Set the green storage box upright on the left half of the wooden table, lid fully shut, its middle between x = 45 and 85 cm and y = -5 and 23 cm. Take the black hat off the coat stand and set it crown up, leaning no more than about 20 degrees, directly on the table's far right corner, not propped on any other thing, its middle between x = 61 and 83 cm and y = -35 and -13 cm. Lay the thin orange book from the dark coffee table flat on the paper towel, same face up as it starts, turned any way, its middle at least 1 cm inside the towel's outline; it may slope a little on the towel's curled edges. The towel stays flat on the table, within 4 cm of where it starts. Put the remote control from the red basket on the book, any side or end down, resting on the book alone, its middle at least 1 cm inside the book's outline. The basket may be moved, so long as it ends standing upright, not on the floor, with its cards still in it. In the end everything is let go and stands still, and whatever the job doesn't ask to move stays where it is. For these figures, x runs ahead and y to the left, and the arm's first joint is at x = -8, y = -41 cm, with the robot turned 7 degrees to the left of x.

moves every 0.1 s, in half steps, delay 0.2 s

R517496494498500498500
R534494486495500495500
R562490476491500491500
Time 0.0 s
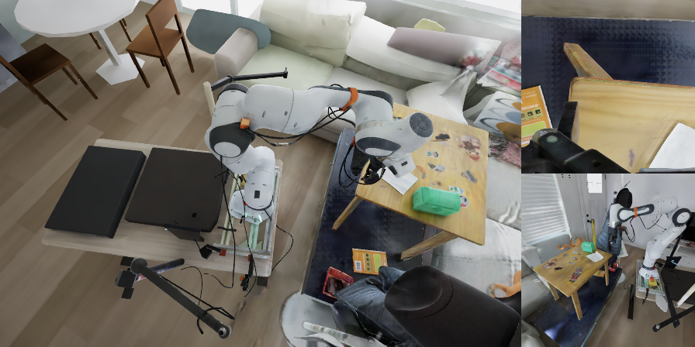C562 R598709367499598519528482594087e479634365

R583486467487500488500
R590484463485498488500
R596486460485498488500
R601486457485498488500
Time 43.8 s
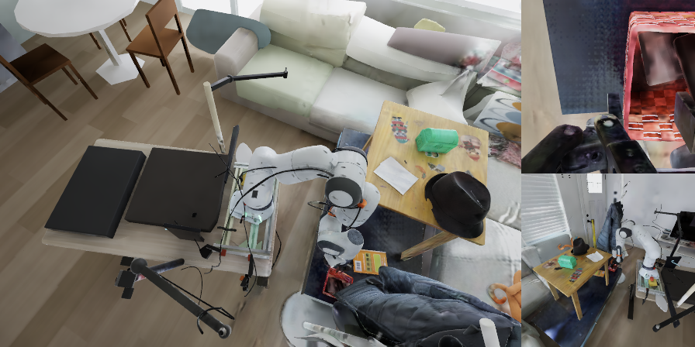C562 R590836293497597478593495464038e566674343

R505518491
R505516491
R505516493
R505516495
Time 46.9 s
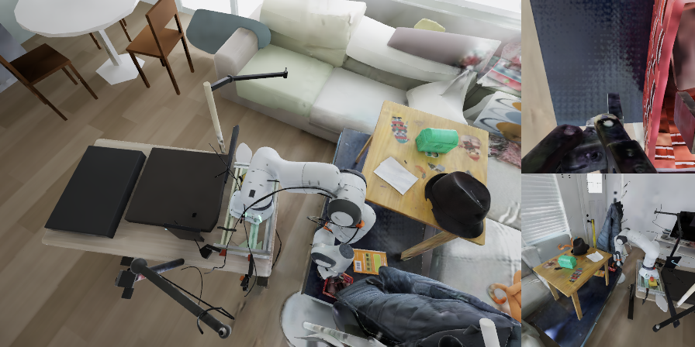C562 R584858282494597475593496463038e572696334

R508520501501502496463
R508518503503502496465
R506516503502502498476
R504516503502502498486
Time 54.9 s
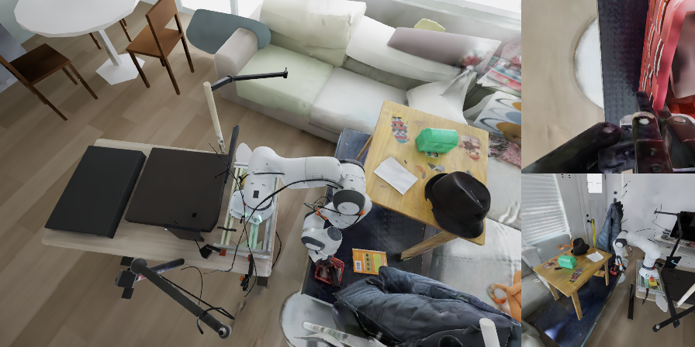C562 R576860302496597475593495464003e576697346

R535328507503470496497
R529362498502474498497
R529368496504468501497
R531370496504460501497
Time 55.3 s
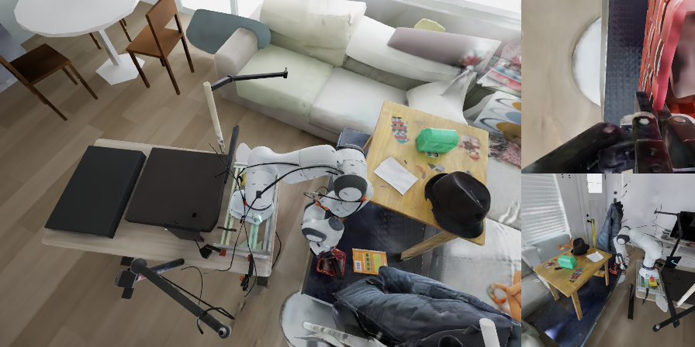C562 R578845307498597475596495473003e573683353

R539362495504450501497
R543350496504446501497
R542340500504444501497
R540332503504444501497
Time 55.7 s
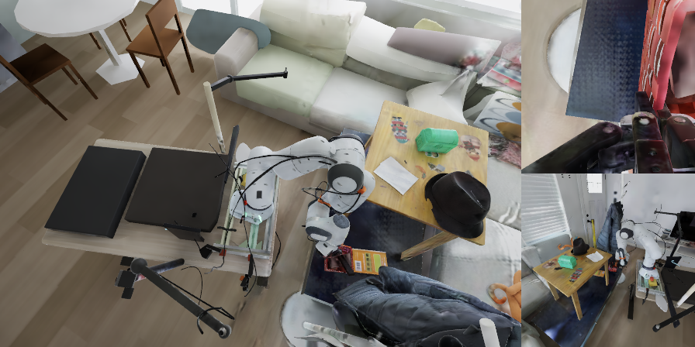C562 R583830306503597475600495493003e565669353

R537324507504444499497
R535318511504446499497
R519358511504462499497
R515354510502466498497
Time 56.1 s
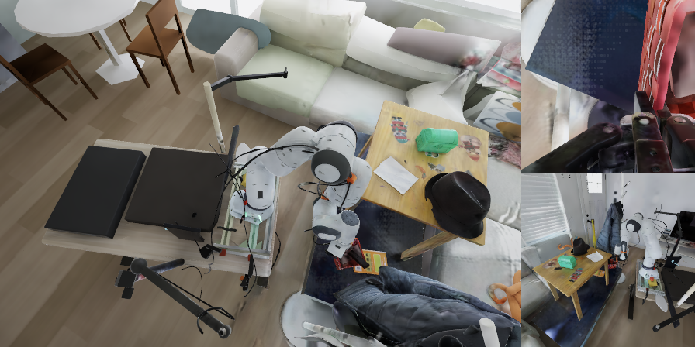C562 R591810305509597477598496522003e551653354

R515350510502466498497
R517334506502470498497
R520318503503476496497
R512356500503486494497
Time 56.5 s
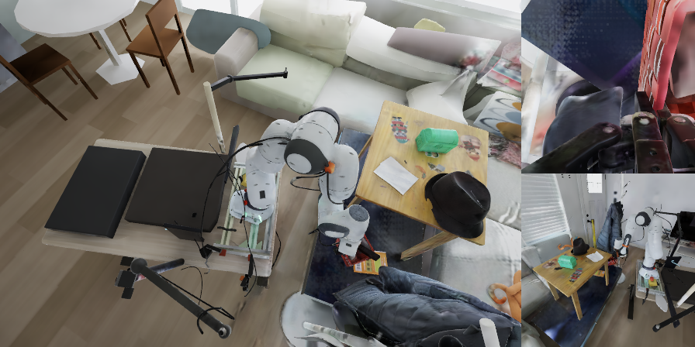C562 R595792305511597479592498539003e532640354

R511352489501494494497
R511350481
R517334476499506496497
R524318475499510496497
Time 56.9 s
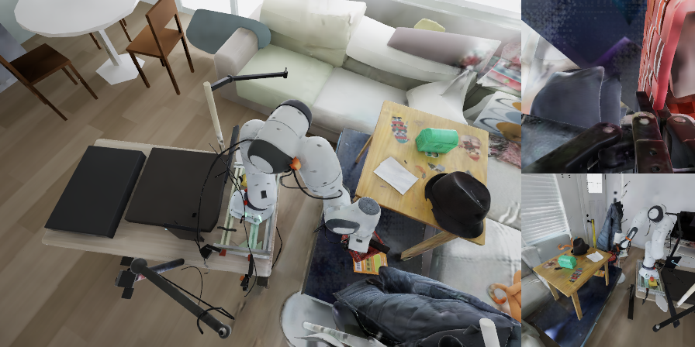C562 R597773306513597481589496545003e510634351

R515358478497510496497
R517356482497516496497
R516356488499524496497
R528342500499530496497
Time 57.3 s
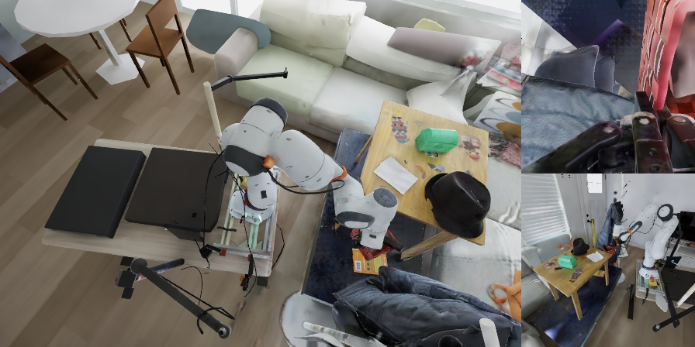C562 R601752305513597481590496544003e494633350

R539330513499534496497
R548334535499534496497
R554346552499534496497
R559366570499534496497
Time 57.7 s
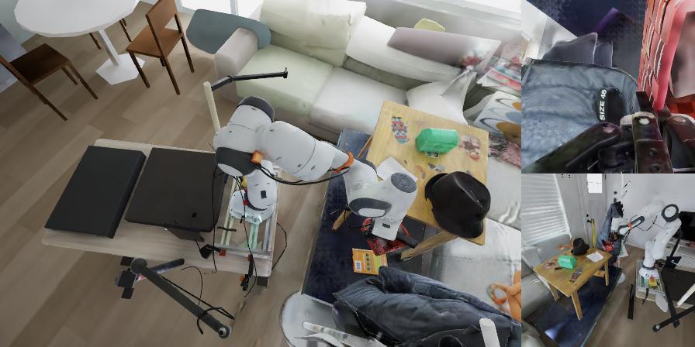C562 R605733308512597480594496534003e488633351

R563380585500534498497
R560406583500530500497
R557426574500528500497
R552440563498526500497
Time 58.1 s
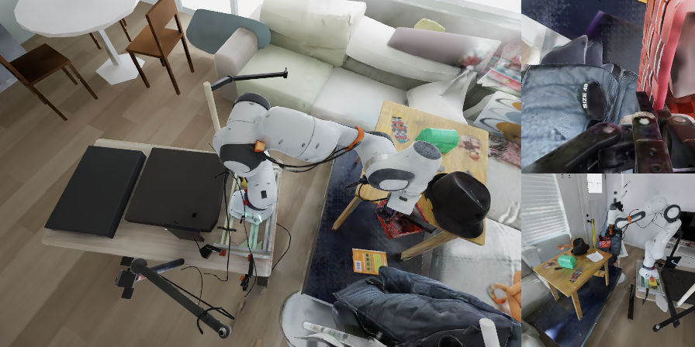C562 R613715321510597478597495523003e489633354

R539454539498522500497
R537456541498520500497
R538456549500520498497
R540454562500522498497
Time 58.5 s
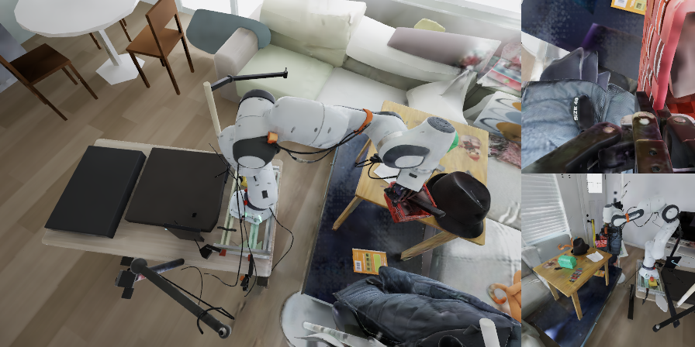C562 R620709333508597477599496515003e496632357

R534456549498520498497
R536460551498518498497
R537462555498520498497
R540460564500520498497
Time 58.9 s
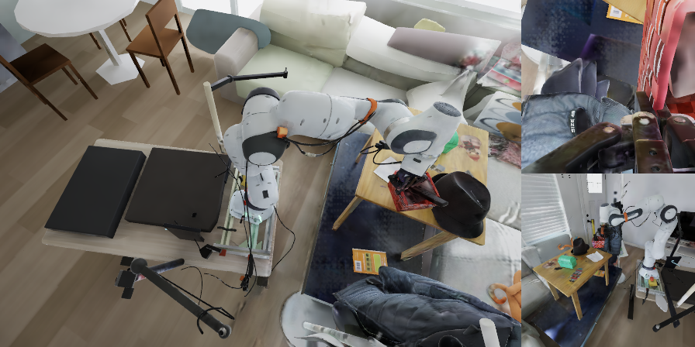C562 R624707344507597477599496510003e500632359

R534462551500518498497
R533464553500518498497
R535466557498520498497
R537466568498520498497
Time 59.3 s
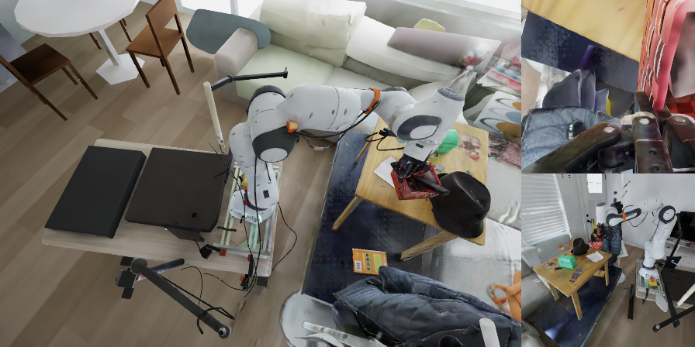C562 R628705355505597477600496506003e506632361

R531468553498518498497
R533470557498518498497
R533472559500520498497
R535472569500520498497
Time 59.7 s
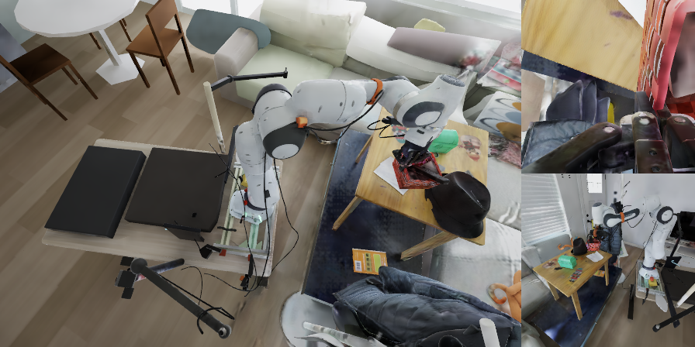C562 R632704366504597476600496502003e511633364

R531472555498518498497
R531474557498518498497
R530474561498518498497
R531474571498520498497
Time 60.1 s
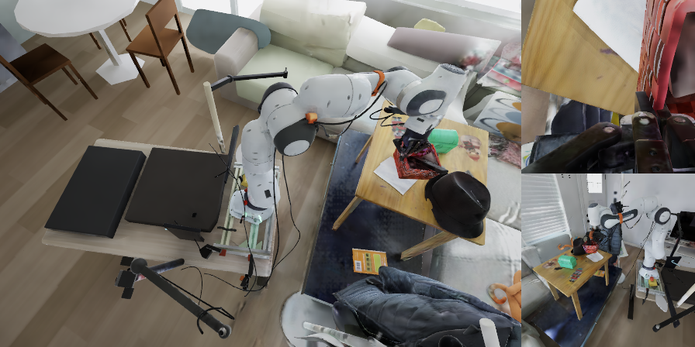C562 R635704378503597476600496498003e517634367

R527474556498518498497
R528476560498518498497
R528478562500518498497
R529480572501520496497
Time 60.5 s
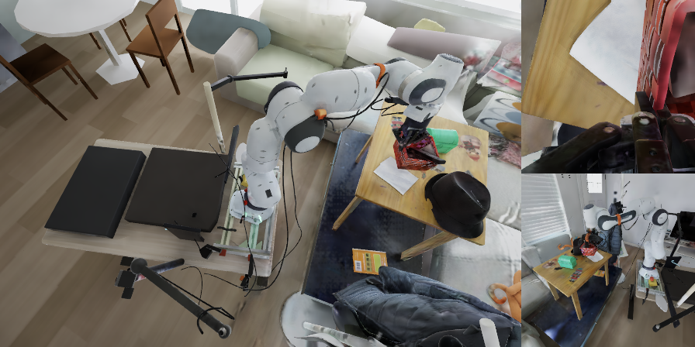C562 R638705389501597475600497494003e523636371

R527478556499518496497
R524480560499518496497
R524482564498518498497
R525484572498518498497
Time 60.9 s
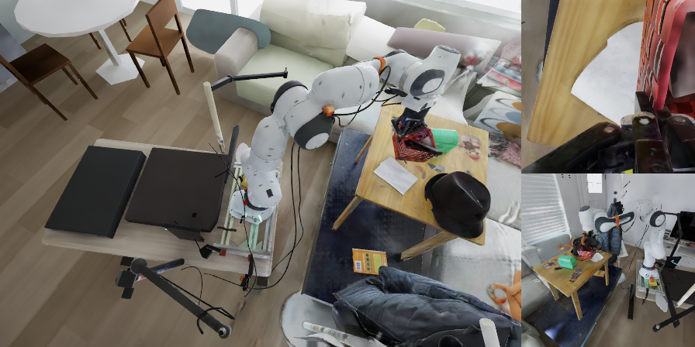C562 R640706401500597476599497490003e528639374

R525482558499516496497
R524484562499516496497
R522486563499518496497
R521486573499518496497
